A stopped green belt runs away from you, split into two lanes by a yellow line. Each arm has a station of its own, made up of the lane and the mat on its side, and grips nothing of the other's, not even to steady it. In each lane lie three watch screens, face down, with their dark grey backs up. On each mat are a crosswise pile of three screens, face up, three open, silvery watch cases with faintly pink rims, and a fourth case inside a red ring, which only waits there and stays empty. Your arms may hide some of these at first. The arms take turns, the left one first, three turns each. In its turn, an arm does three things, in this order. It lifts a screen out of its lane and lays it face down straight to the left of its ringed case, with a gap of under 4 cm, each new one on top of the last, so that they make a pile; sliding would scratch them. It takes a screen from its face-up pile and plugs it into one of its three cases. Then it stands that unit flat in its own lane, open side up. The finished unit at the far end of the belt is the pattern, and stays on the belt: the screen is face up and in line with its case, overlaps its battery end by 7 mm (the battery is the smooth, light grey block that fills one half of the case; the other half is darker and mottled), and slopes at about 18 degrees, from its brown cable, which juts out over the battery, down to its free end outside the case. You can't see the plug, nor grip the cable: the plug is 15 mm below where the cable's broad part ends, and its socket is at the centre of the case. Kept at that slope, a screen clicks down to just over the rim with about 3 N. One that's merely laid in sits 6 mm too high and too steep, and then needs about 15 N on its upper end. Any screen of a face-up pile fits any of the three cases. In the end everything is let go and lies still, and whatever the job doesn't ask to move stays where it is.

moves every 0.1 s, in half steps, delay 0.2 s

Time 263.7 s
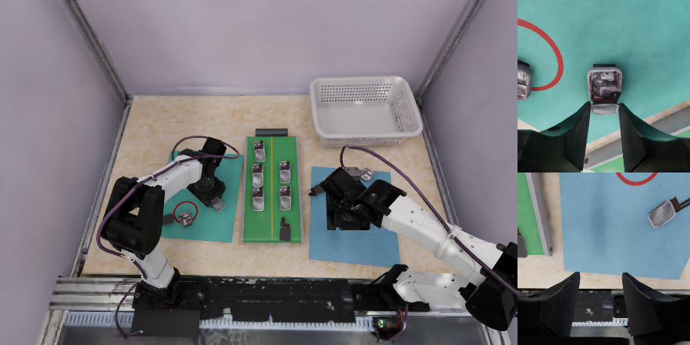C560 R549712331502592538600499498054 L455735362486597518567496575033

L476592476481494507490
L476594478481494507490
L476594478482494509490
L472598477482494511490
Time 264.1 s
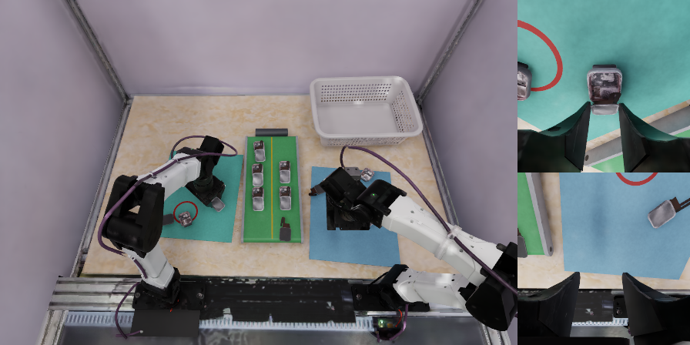C560 R549712331502592538600499498054 L455735362488598516567496575033

L500500500500500500490
L500500500
L499484502
L499492497
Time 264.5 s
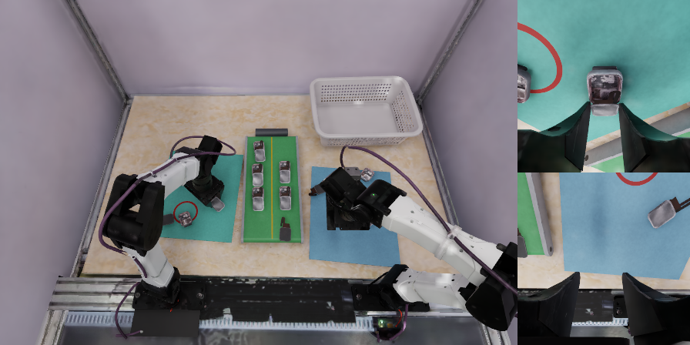C560 R549712331502592538600499498054 L454736362489598514566496575033

L499492497
L499492497
L499492497
L499482497
L498472499
L499448502
L501428504
L506412502504504499490
L511404493504508499490
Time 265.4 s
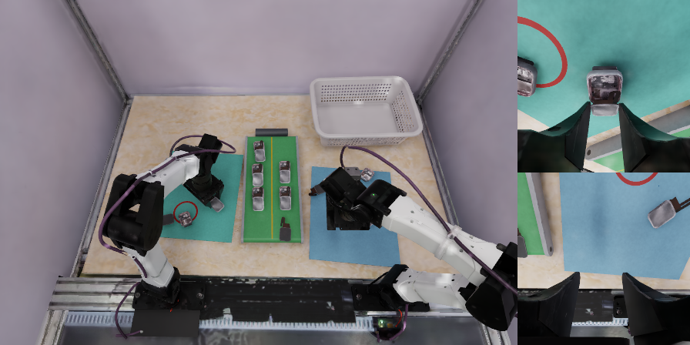C560 R549712331502592538600499498054 L454732361488599512566499575033

L541414471504528499490
L570428451502548501490
L614454422497578501490
L640470407497596501490
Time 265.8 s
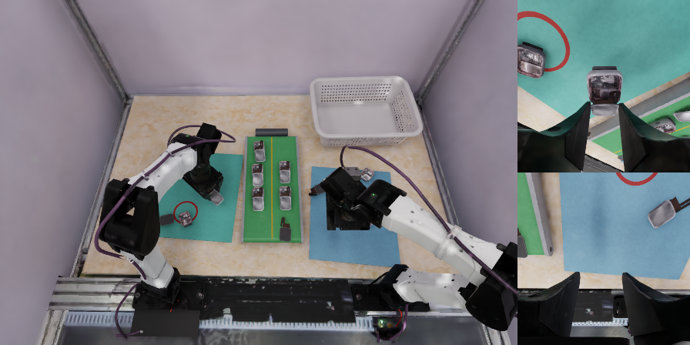C560 R549712331502592538600499498054 L458722360490598514572498570033

L644484407497602501490
L641496410496602499490
L609514433496580499490
L580528452496560501490
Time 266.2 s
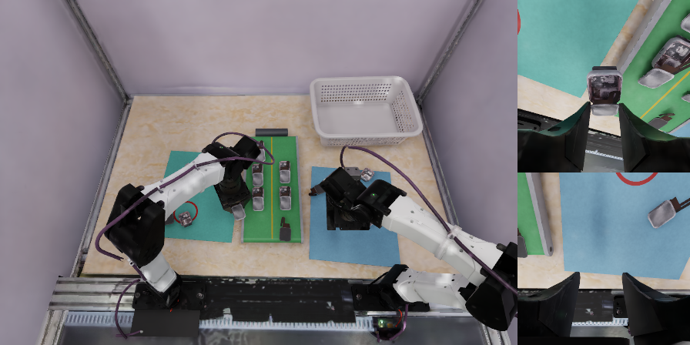C560 R549712331502592538600499498054 L481719345496599516597500526033

L546534479499536497490
L528532496503520497490
L518530502504510495490
L513532498503508497490
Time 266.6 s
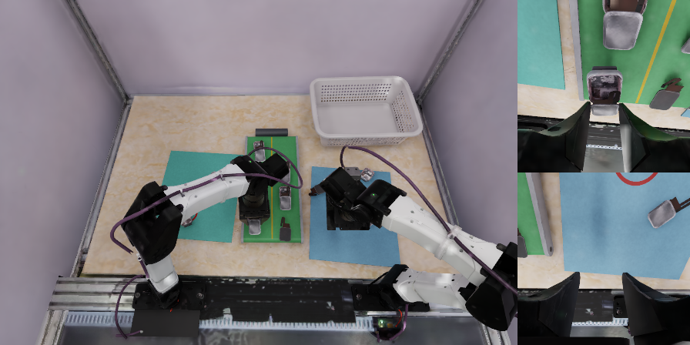C560 R549712331502592538600499498054 L489724339497599513600502504033

L511528497501506496490
L511524497501506496490
L511516497501506496490
L509512497
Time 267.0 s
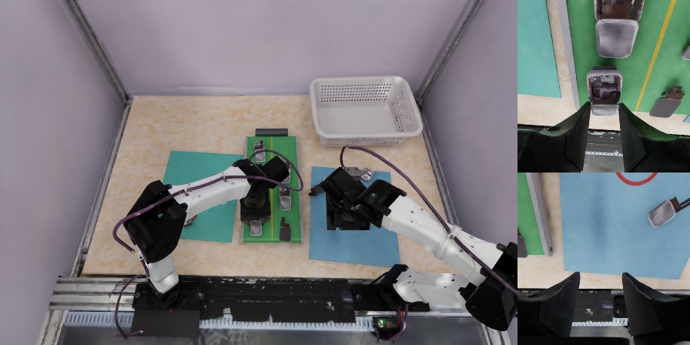C560 R549712331502592538600499498054 L489727340499599514600501502033

L510510495
L508508494
L506508494
L507508492
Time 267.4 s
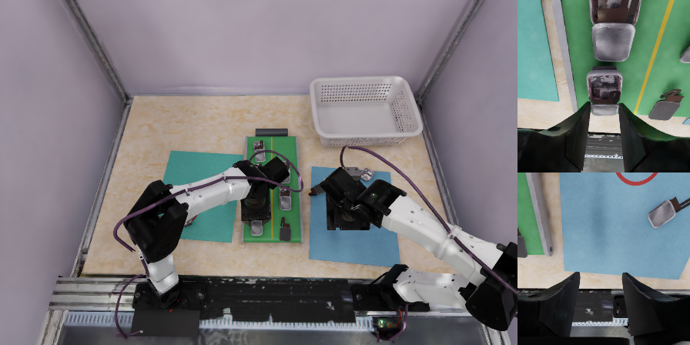C560 R549712331502592538600499498054 L490728340500599515600500501033

L506506494
L506504495
L503502497
hold
